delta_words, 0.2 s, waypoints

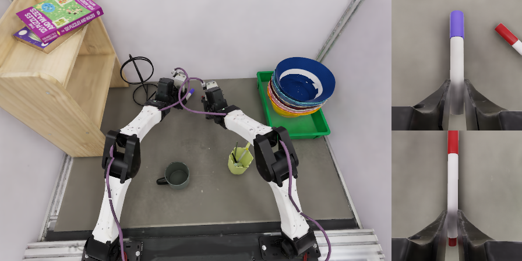R 53 807 558, -20 67 72, 96 -1 27, 10. L -68 794 613, 42 55 72, 88 -8 -46, 14. Camera 834, -1 87 49, 100 1 0

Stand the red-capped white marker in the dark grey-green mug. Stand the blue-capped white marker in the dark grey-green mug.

R left 3 up 44 near 2 tipaway 2 tipleft 1 close 10 L left 3 up 76 near 65 tipnear 16 ccw 6 tipright 12 close 14
